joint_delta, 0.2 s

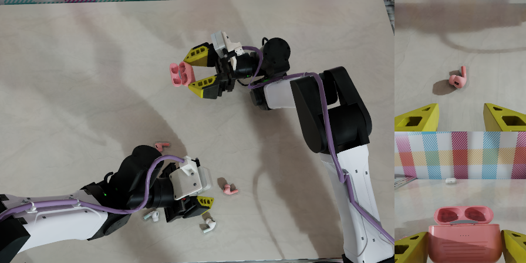R joints 16 150 91 82 -83 24, 449 -1 101, -16 99 5, 99 16 -2, 60. L joints -47 94 29 29 28 17, 197 -23 46, 14 -84 -53, -98 -19 4, 37. Camera -10 -6 795, 42 -1 -91, -4 -100 -1

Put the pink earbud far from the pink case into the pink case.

R500500500500500500486 L505491500521517513501
